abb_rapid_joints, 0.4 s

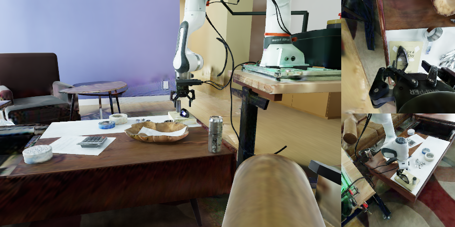R joints -19 64 -1 -114 31 178 30, 438 -214 93, -1 0 -100, 99 15 -1, 88. Camera 546 1240 429, -2 -97 -25, -100 3 -1
MoveAbsJ [-19.3,63.5,-1.1,-114.4,30.6,178.1,30.0], vmax, fine, tool0;
g_MoveTo 87.6;

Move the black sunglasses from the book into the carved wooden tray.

MoveAbsJ [-22.4,71.1,-0.5,-107.2,32.2,179.0,32.3], vmax, fine, tool0;
